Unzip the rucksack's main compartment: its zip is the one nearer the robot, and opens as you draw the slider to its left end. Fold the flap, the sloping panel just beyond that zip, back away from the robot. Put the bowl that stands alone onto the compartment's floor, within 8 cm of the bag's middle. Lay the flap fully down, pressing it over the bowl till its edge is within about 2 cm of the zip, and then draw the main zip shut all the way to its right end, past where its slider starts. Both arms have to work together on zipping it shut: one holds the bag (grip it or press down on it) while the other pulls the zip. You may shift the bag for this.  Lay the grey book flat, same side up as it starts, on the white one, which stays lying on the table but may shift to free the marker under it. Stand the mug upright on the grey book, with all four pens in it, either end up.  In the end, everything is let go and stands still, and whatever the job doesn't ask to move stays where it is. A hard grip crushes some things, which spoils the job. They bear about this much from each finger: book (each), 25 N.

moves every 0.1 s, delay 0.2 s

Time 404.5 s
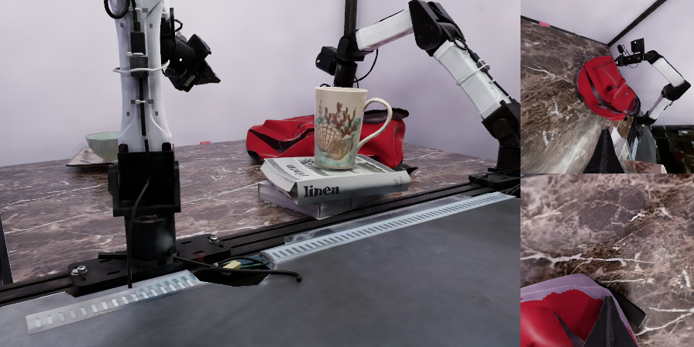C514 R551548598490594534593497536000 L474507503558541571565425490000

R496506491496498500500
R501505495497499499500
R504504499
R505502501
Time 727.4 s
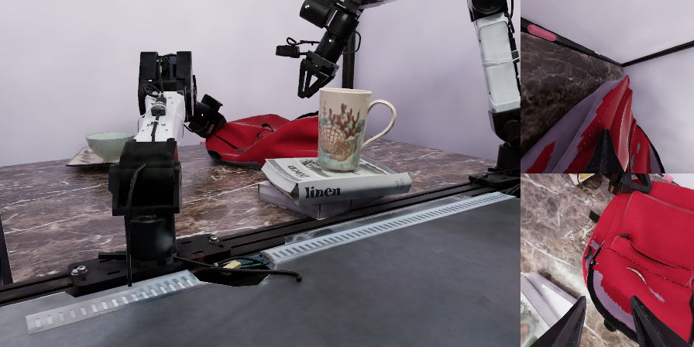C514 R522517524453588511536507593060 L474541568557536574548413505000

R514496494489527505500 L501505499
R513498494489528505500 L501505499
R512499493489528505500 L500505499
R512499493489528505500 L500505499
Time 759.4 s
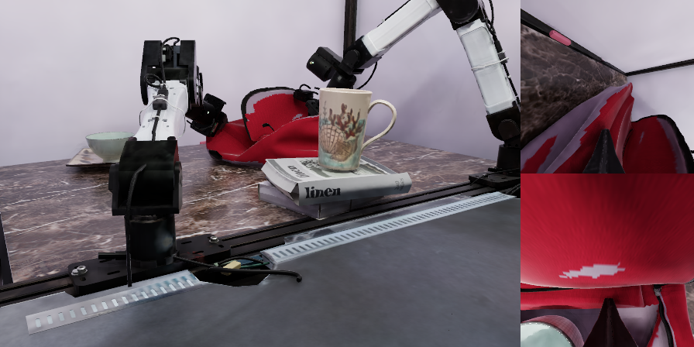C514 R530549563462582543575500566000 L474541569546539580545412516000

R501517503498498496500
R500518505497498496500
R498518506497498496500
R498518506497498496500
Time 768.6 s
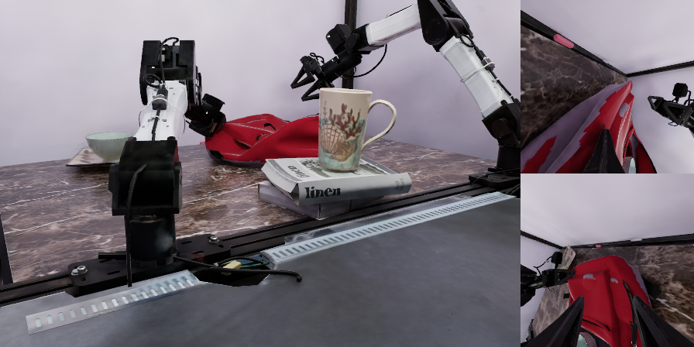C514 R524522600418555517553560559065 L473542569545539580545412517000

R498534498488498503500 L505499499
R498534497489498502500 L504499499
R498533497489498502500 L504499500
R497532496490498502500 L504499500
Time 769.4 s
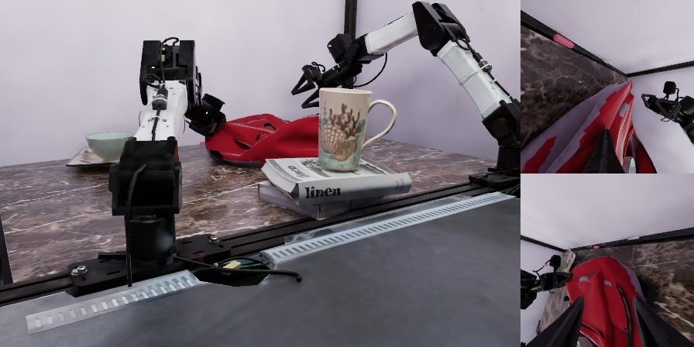C514 R524527602417553515552565555065 L473542569545539580545412517000

R497524493492497501500 L505499499
R498523493493498500500 L504499499
R499518495494499500500 L505499500
R500508497 L504499500
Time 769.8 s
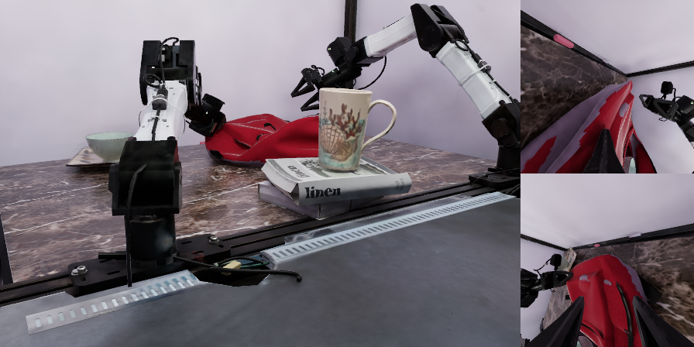C514 R524531601416553511550568553065 L473542569545539580545412517000

R499497500 L504499499
R499494501 L504499499
R500495501 L504499499
R500496501 L504499499
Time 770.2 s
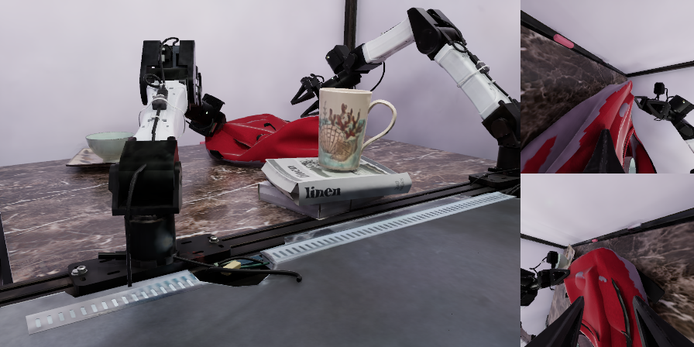C514 R524534600416554509550570550065 L473542569545539580545412517000

R500496501 L505499499
R500496501 L505499499
R500496501 L504499500
R501497501 L504499500
R500497500 L505499499
R500496501 L504499499
R504499497508494499491 L504500500
R507501493514488498491 L503502500
R509503493519483498482 L502503501
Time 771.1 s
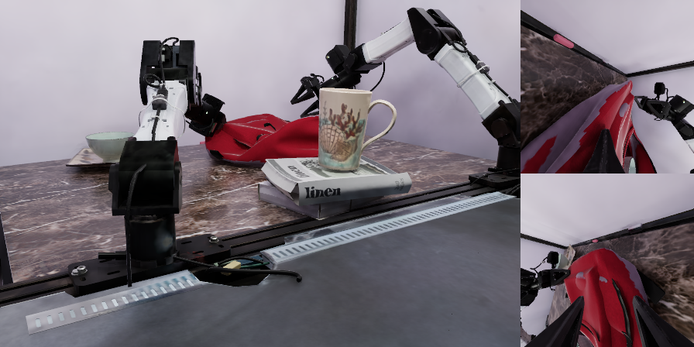C514 R524534600416554509550570551063 L473542569545539580545412517000

R511503493522480497482 L500505501
R511501493523478497482 L501505501
R511502492524477497482 L501505501
R509501493524476497482 L500505501
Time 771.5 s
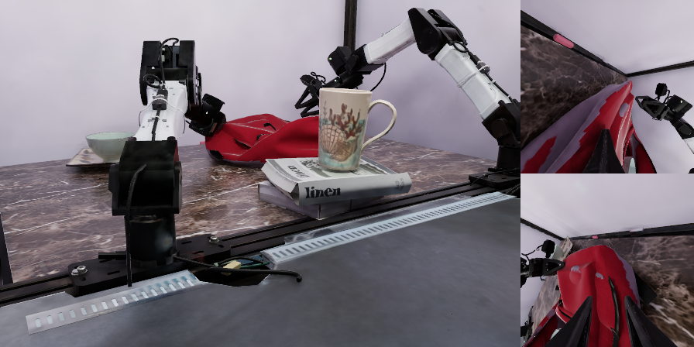C514 R527536600416554507543558569038 L473542569546539580545412517000

R508501494524476498488 L500505500
R508502495524476498500 L500505500
R509509494523476497500 L500505500
R509514493522477496500 L501505500
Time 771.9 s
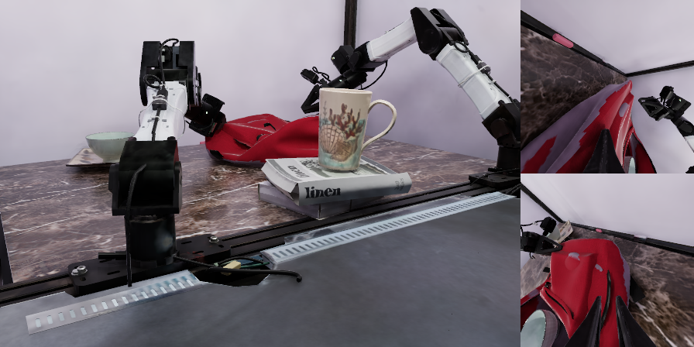C514 R529533600416554504528537588021 L473542569546539580545412517000

R509516493521477495500 L500505500
R508514493521477496500 L500505500
R508512494521476497500 L500505500
R506510495521477499500 L500505500
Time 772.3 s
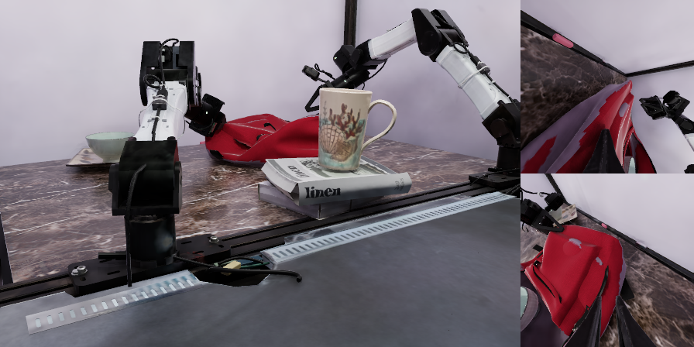C514 R532535601417556501511515598021 L473542569546539580545412517000

R505509495521477501500 L500505500
R503513491513482503491 L500505500
R502516488505486505491 L500505500
R504522485498490504487 L500505500
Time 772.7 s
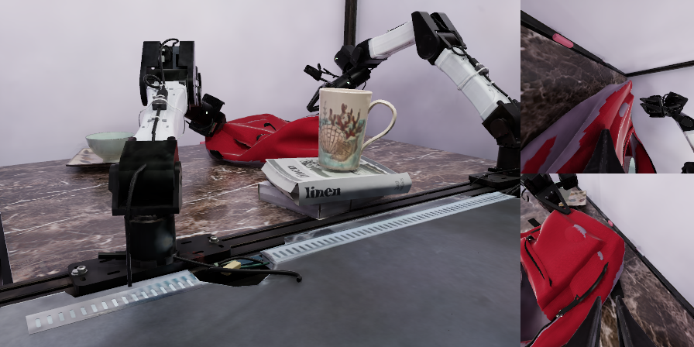C514 R534535602417556499493492599017 L473542569546539580545412517000

R505528483494493502490 L500505500
R506528484493494501493 L500505500
R503521487495496501500 L501505500
R502517489496496501500 L500505500
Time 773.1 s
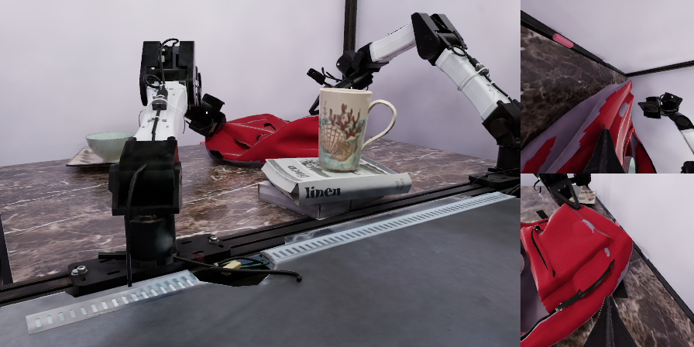C514 R536539599416554494487493599000 L473542569546539580545412517000

R502519488496496501500 L500505500
R503516489496496501500 L500505500
R503517488496496501500 L500505500
R504516489495496501500 L500505500
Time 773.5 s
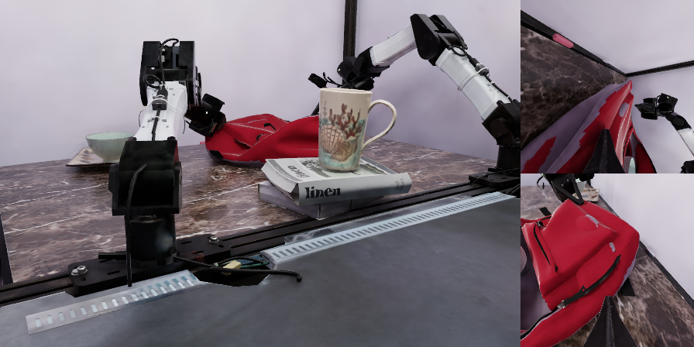C514 R536542597416554491486494599000 L473542569546539580545412517000

R503516489495496501500 L500505500
R502513490496496501500 L500505500
R502513490496497501500 L500505500
R502514490495497500500 L500505500
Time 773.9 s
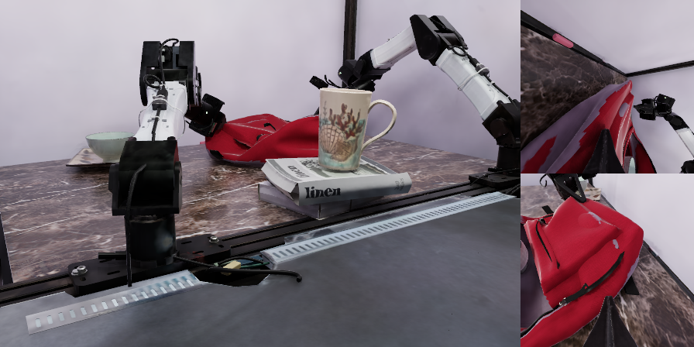C514 R537542597416553490485494599000 L473542569546539580545412517000

R501513491495497500500 L500505500
R501510492496498500500 L500505500
R501510492496498500500 L500505500
R501510493496498500500 L501505500
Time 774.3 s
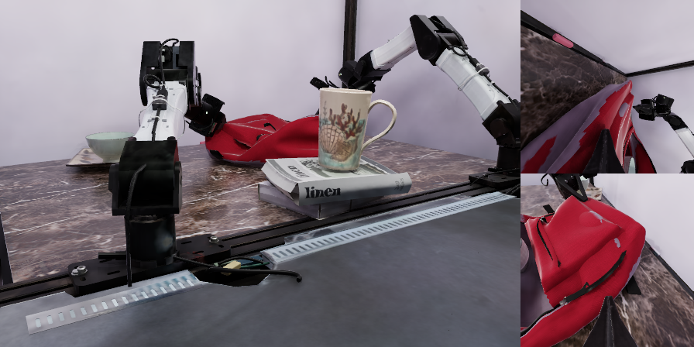C514 R537543596416553490484494599000 L473542569546539580545412517000

R501510494496498500500 L500505500
R501509495496499499500 L500505500
R502505496 L500505500
R501499498 L500505500
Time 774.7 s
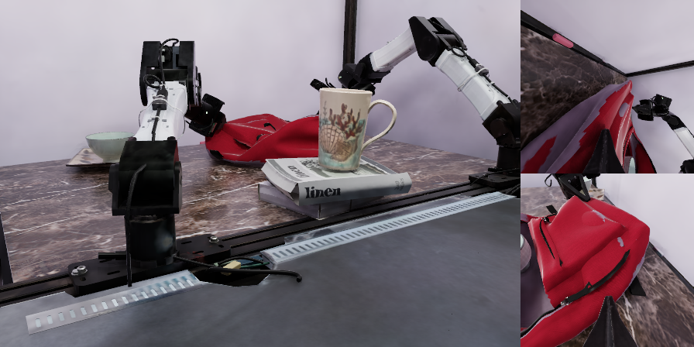C514 R537546595416552487482497598000 L473542569546539580545412517000

R500496500 L500505500
R500496500 L500505500
R500496501 L500505500
R500496501 L500505500
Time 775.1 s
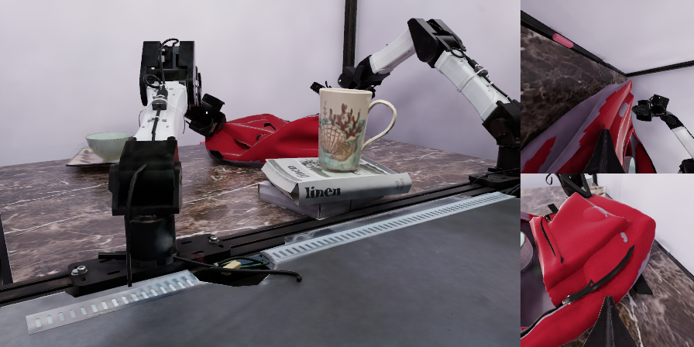C514 R537547594416553486482499598000 L473542569546539580545412517000

R500496501 L500505500
R500496501 L500505500
R500496501 L500505500
R500496501 L500505500
R500496501 L500505500
R497497502502501501500 L500505500
R494498503 L500505500
R492500503 L501505500
R490501502 L500505500
R489502502 L501505500
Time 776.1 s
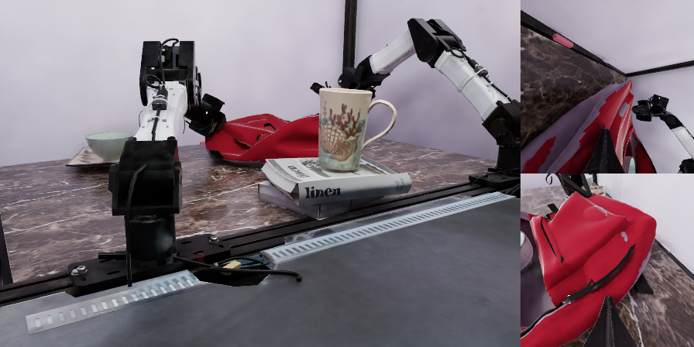C514 R537547594416553486482499598000 L473542569546539580545412517000

R488504500 L500505500
R488505498 L500505500
R487505496 L500505500
R486506494 L500505500
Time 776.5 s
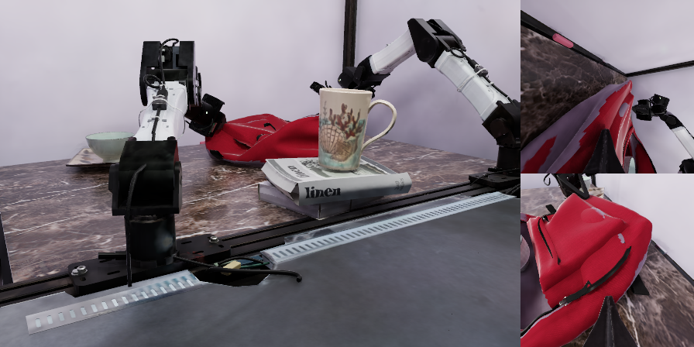C514 R537547596415552487483497599000 L473542569546539580545412517000

R485505493 L500505500
R485504493 L500505500
R485503494 L500505500
R486502495 L500505500
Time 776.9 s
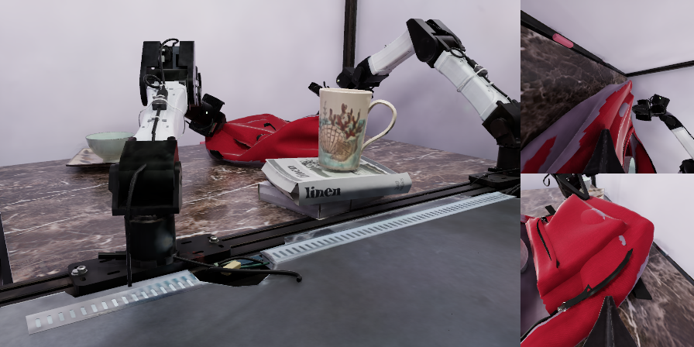C514 R534547594415552487483498599000 L473542569546539580545412517000

R486502496 L500505500
R486502496 L500505500
R486502495 L500505500
R487502494501501498500 L500505500
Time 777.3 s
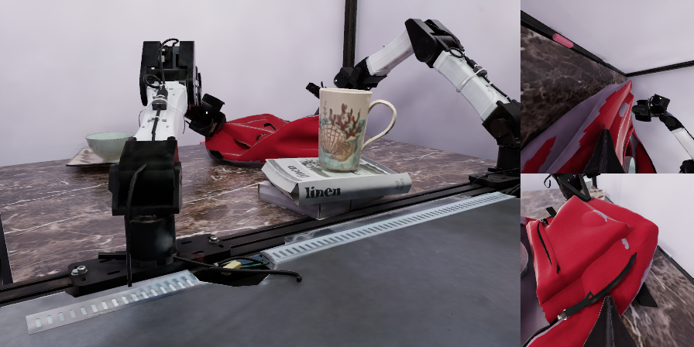C514 R533547593415551486483498598000 L473542569546539580545412517000

R488501494 L501505500
R489498495 L500505500
R489496496 L500505500
R490494496 L500505500
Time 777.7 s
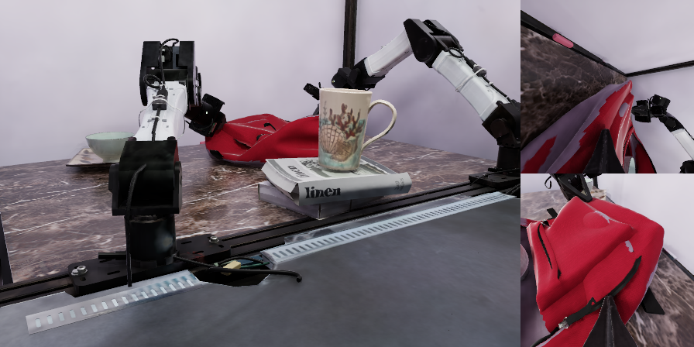C514 R531548592416551485482500598000 L473542569546539580545412517000

R489491496503501499500 L500505500
R489489496503500499500 L500505500
R489486497504500500500 L500505500
R489485497504500500500 L500505500
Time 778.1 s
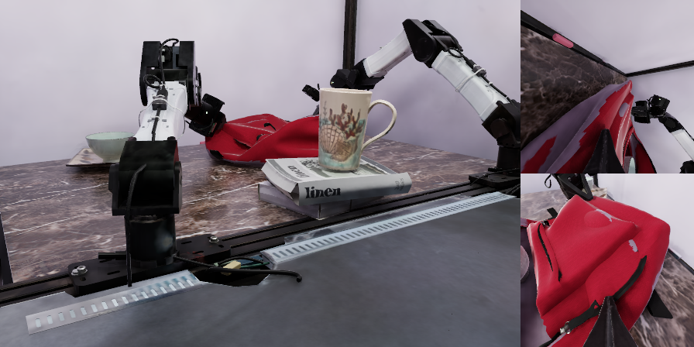C514 R531549591416552484483501598000 L473542569546539580545412517000

R489486497504500500500 L500505500
R489486497504500500500 L501505500
R489486497504500500500 L501505500
R489486497504500500500 L500505500
R490486498504500500500 L500505500
R490486497504500500500 L500505500
R491488497503499501500 L500505500
R492491496 L500505500
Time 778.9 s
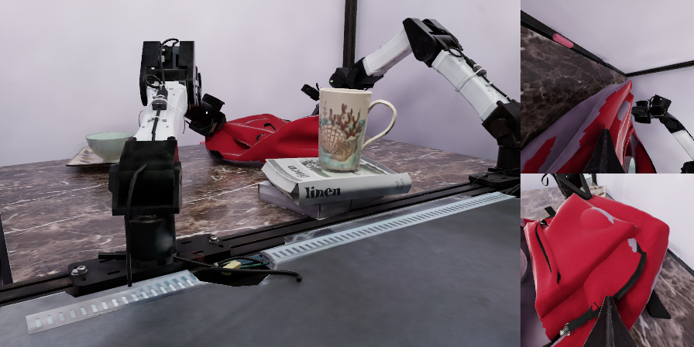C514 R530547591417554487484499599000 L473542569546539580545412517000

R493495496501498502500 L500505500
R494497496 L501505500
R494497496500498502500 L500505500
R494497496 L500505500
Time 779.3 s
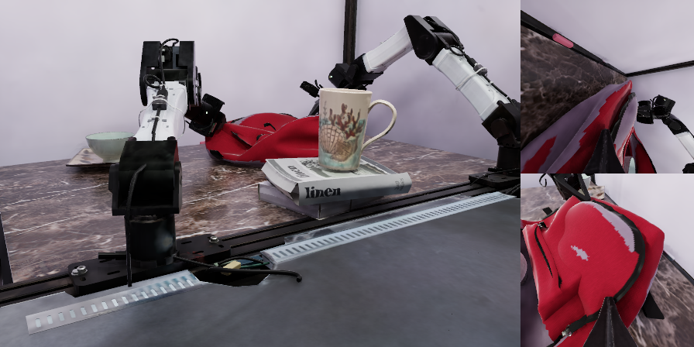C514 R530546591417554488485498599000 L473542569546539580545412517000

R495497497 L500505500
R495497497 L500505500
R495498497 L501505500
R496498497 L501505500
R496498496 L500505500
R497499497 L500505500
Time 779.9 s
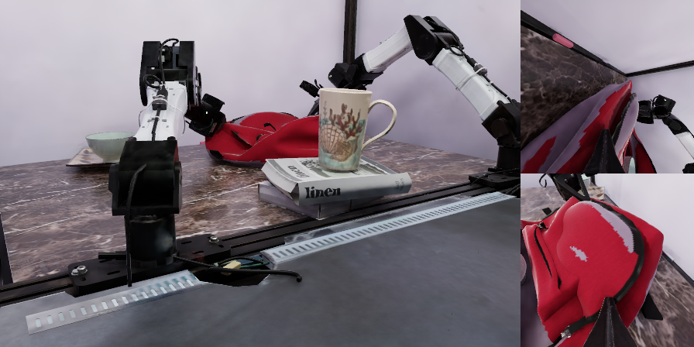C514 R529545591417554488485498599000 L473542569546539580545412517000

R497500497 L500505500
R497500496 L500505500
R498501496 L501505500
R499501496 L501505501
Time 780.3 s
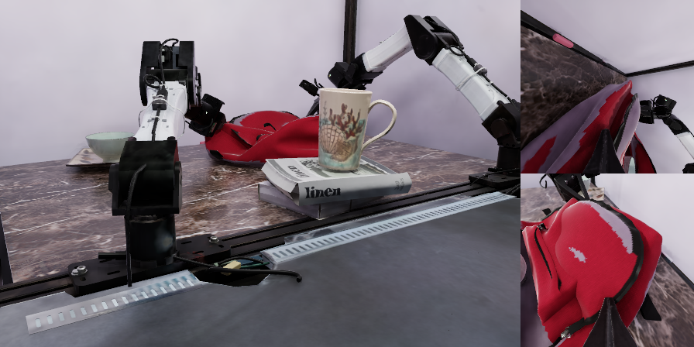C514 R529545591417554488484497599000 L472542569546539580545412517000

R499501497 L501505501
R499501497 L501505501
R499502497 L501505501
R499502497 L501505500
R499501497 L501505501
R499501497 L501505501
R499502497 L501505501
R499502498 L502505501
R500502498 L502505501
R500502498 L502505501
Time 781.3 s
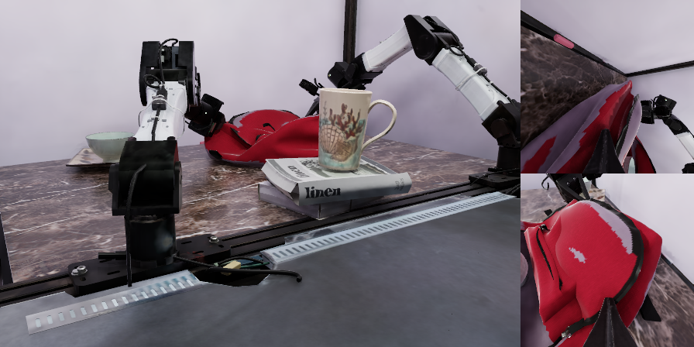C514 R529545591416553488484497599000 L472542569546539580545412517000

R500502498 L502505501
R501497495 L502505501
R501492493498500499500 L502505501
R504487490499500500500 L502505501
R506482488 L502505501
R509479485500499500500 L502505501
R511477484 L503505501
R513480484 L503505501
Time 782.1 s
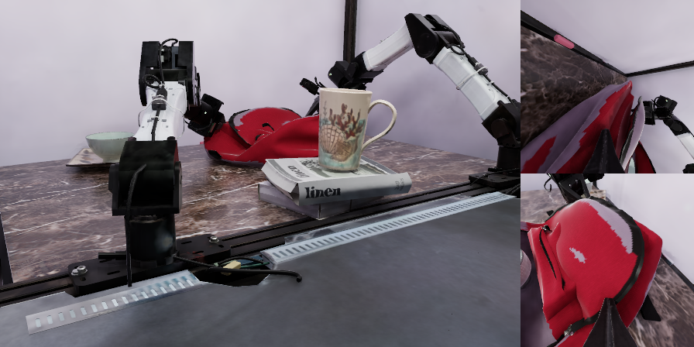C514 R529543590416553488484497599000 L472541569546539580545412517000

R513483485 L504505501
R513485486 L504505501
R513488488 L504505501
R513490489 L504505501
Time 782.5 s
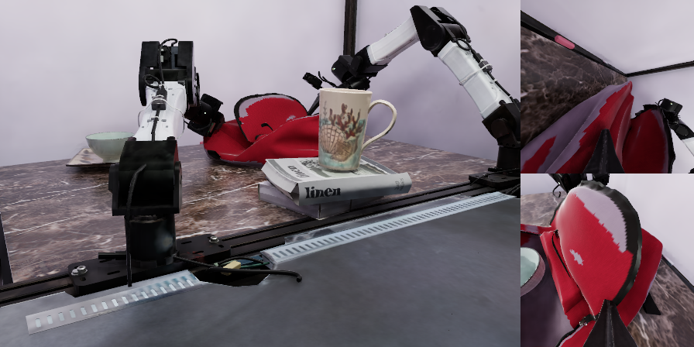C514 R531539586416553487484498599000 L472541569546539580545412517000

R513492490 L504505501
R514493491500501500500 L504505501
R515498495 L504505501
R520505506501505496500 L504505501
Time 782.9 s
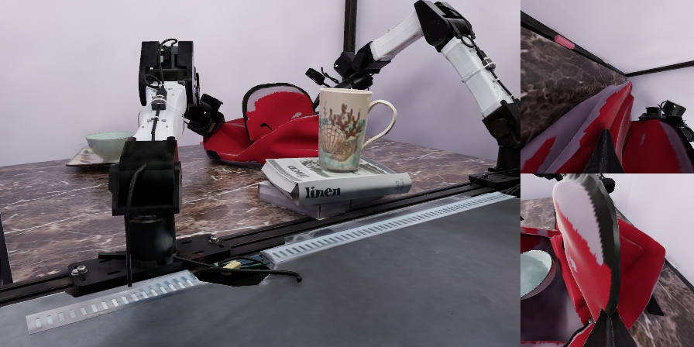C514 R530534578415548481477499597000 L472541569546539580545412517000

R526512522502509493500 L504505501
R530516529503511492500 L504505501
R530518530503512491500 L504505501
R530518530504512491500 L504505501
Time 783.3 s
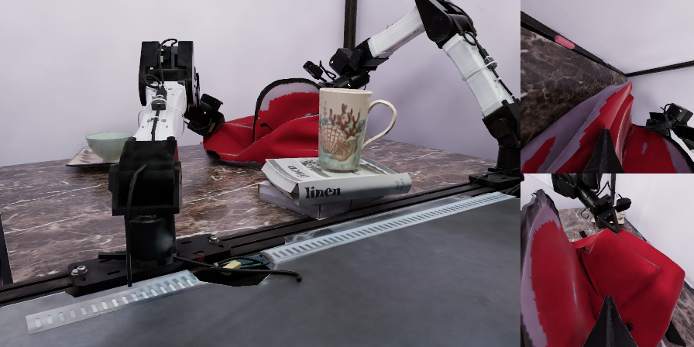C514 R528531574414545476473499596000 L472541569546539580545412516000

R528517528504512491500 L504505501
R524514527504511491500 L504505501
R516509521505508493500 L504505501
R507506512505505494500 L504505501
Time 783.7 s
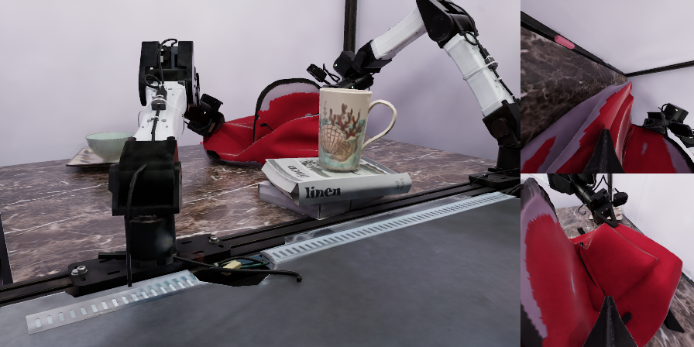C514 R533534578414548480478501598000 L472541569546539580545412516000

R502504505504503495500 L504505501
R499503502502501497500 L504505501
R498503499 L504505501
R498503498 L504505501
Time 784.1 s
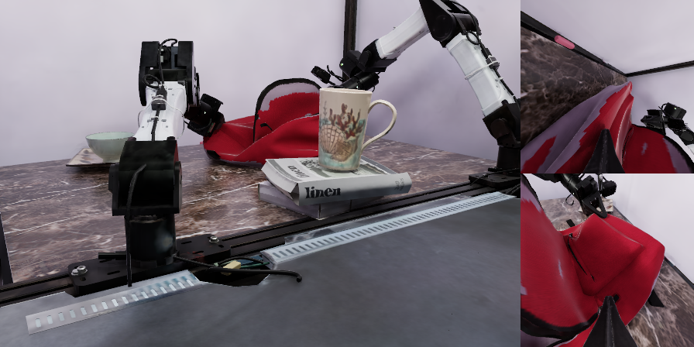C514 R536535582416552487483497599000 L472541569546539580545412516000

R498502497 L504505501
R497501497 L504505501
R497501497 L504505501
R498501497 L504505501
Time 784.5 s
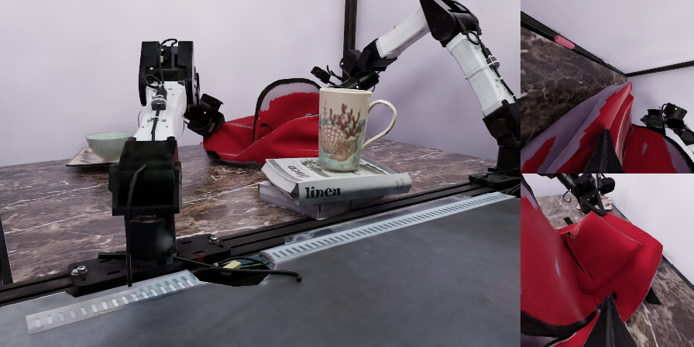C514 R536535582416553488483497599000 L472541569546539580545412516000

R499501499 L504505501
L504505501
L504505501
L504505501
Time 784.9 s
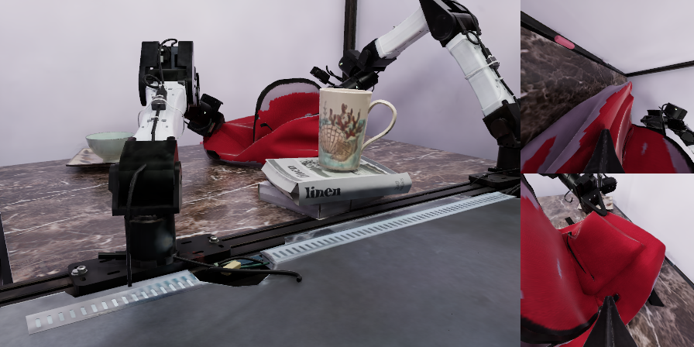C514 R535536581416553487483498598000 L472541569546539580545412516000

L504505501
L504506501
L504505501
R500502500 L504505501
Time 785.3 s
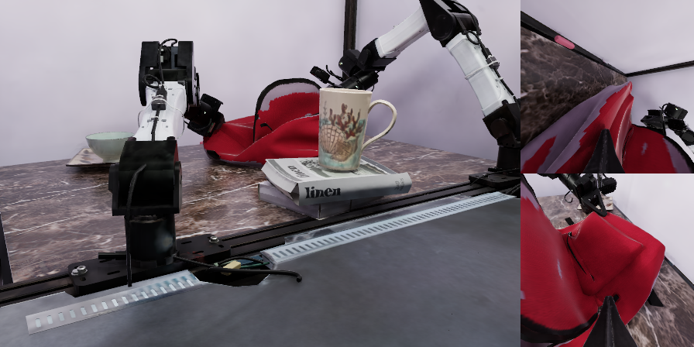C514 R535535582416553487483497598000 L472541569546539580545412516000

R500502499 L504505501
R502502497500501500500 L504505501
R504501495 L504505501
R504501495 L504505501
R505500493 L504505501
R506496493 L504505501
R507494492 L504505501
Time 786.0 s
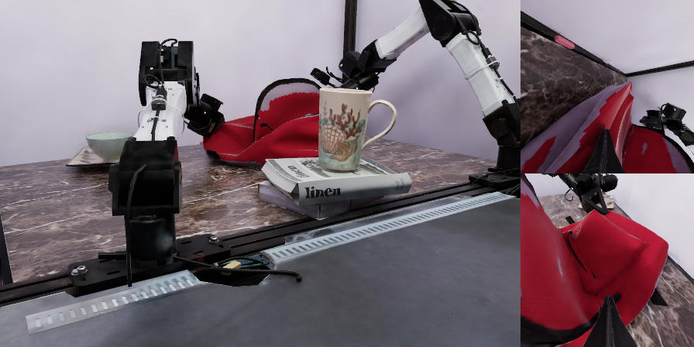C514 R536537581417553486483499599000 L472541569546539580545412516000

R507490493502502502500 L504505501
R504486497503502502500 L504505501
R503486499503502502500 L504505501
R502487501503502502500 L504505501
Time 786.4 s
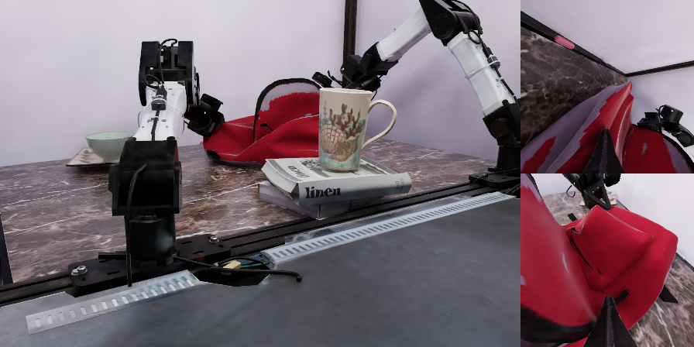C514 R537538578417554485483500599000 L472541569546539580545412516000

R502489500502502502500 L504505501
R502489500502502502500 L504505501
R502490500502502502500 L504505501
R502490501 L504505501
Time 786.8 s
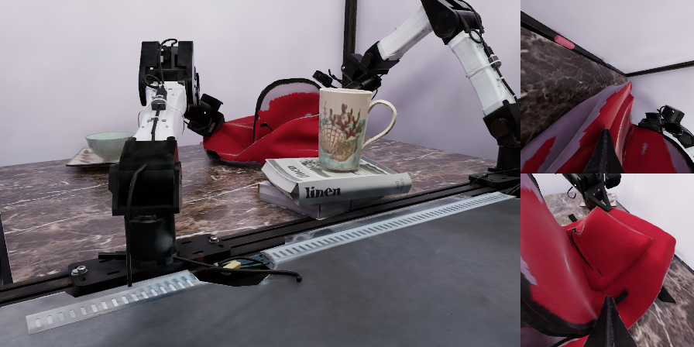C514 R537538578417553486483500599000 L472541569546539580545412516000

R501493502 L504505501
R501498502 L504505501
R502502501 L504505501
R502504500 L504506501
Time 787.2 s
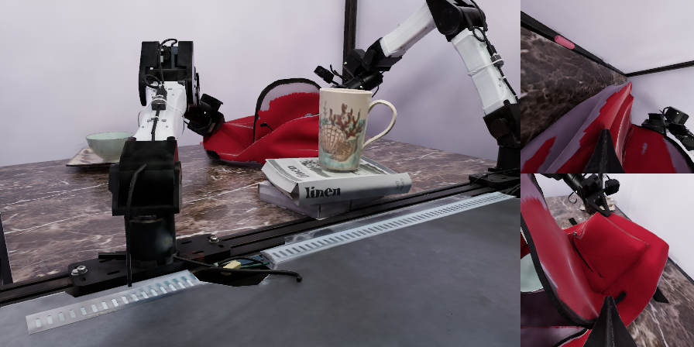C514 R537534578415552488484497599000 L472541569546539580545412516000

R501503500 L504505501
R500503499 L504505501
R500502500 L504505501
R500502500 L504505501
R501502500 L504505501
R500502500 L504505501
L504505501
R505503498496498497500 L504505501
R511505497492496495500 L504505501
R520499500492495493500 L504505501
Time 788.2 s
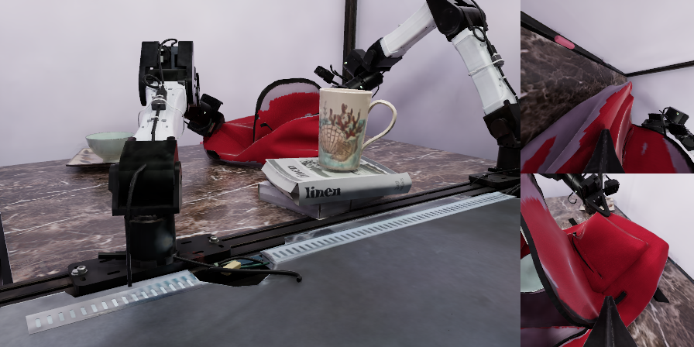C514 R538535578416552488484498599000 L472541569546539580545412516000

R528494505494494493500 L504505501
R537491504499494489520 L504505501
R540487501503493485520 L504505501
R533484495509492481517 L504505501
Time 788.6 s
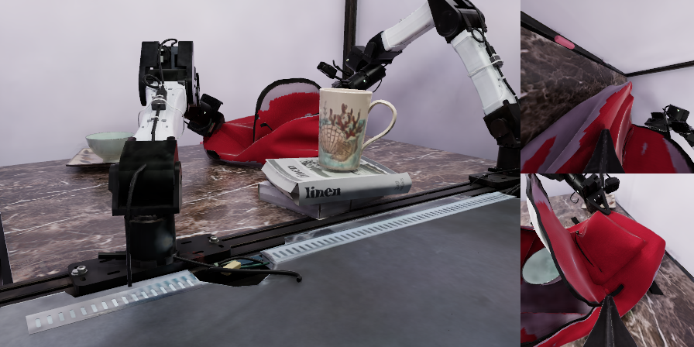C514 R544530581419556485482501598003 L472541569546538580545412516000

R527482491514491478500 L504505501
R521478486518491477500 L504505501
R518471483521491477500 L504505501
R511461482524491479500 L504505501
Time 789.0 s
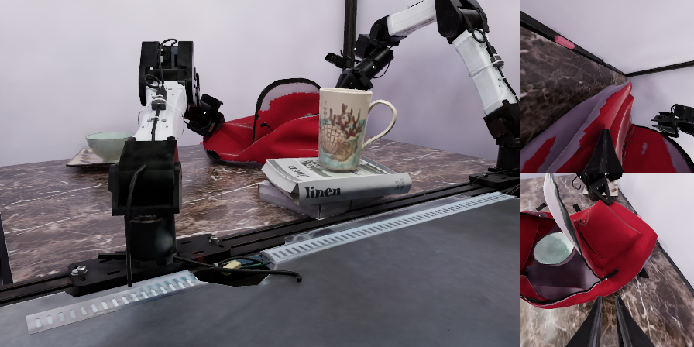C514 R552525582429569487477494597020 L472541569546538580545412516000

R506456483526491480500 L504505501
R501461485527493481520 L504505501
R498469486527496480520 L504505501
R493478481526497480513 L504505501
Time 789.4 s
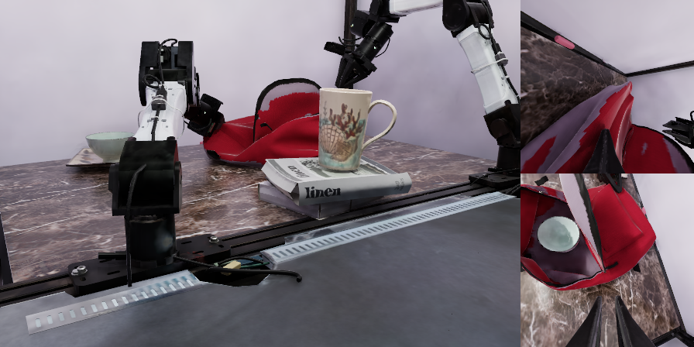C514 R552513577442581500468476592027 L472541569546538580545412516000

R490482478526497480500 L504505501
R488485473524497480500 L504505501
R489490470523498480500 L504505501
R495495482516500485500 L504505501
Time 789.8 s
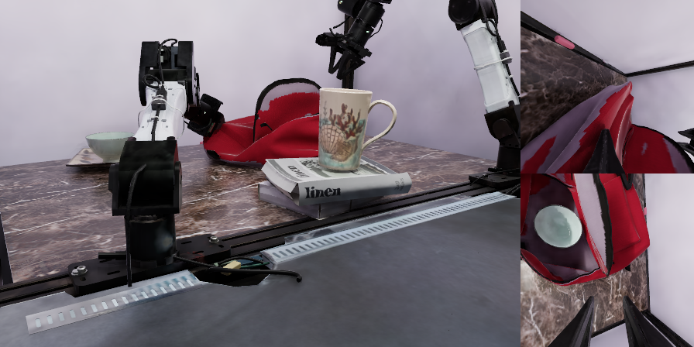C514 R547507569454588516456462581039 L472541569546538580545412516000

R494499482513500488509 L504505501
R492499482510500491509 L504505501
R489498478509499491505 L504505501
R481499470508496493500 L504505501
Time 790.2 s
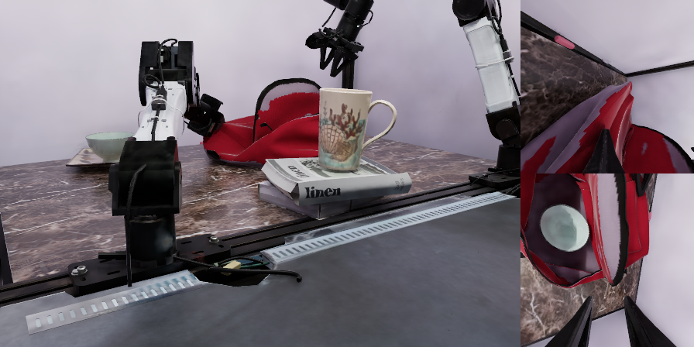C514 R542506561463589526449457574048 L472541569546538580545412516000

R481500471506496494500 L504505501
R483501477505497495500 L504505501
R489501486504499496500 L504505501
R490502490504500496500 L504505501
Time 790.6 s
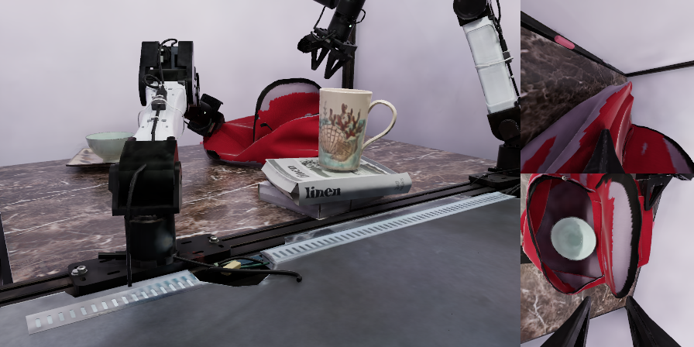C514 R535506550464589527441456568048 L472541569546538580545412516000

R490504493504500496500 L504505501
R489505493504499495500 L504505501
R489507493504499495500 L504505501
R490507494504500495500 L504505501
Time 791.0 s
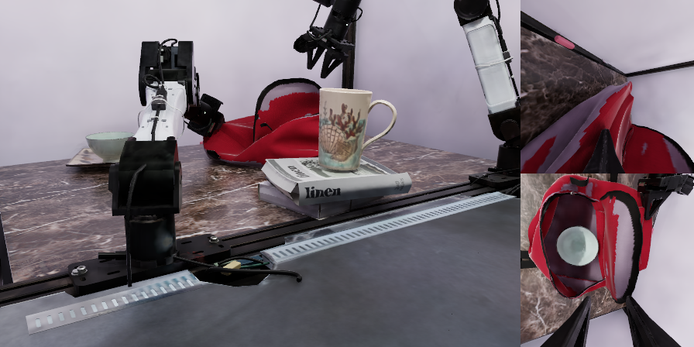C514 R531505546464589528439455566048 L472541569546538580545412516000

R492507495503500495500 L504505501
R493506496503500496500 L504505501
R493505496503500496500 L504505501
R494505497504500496500 L504505501
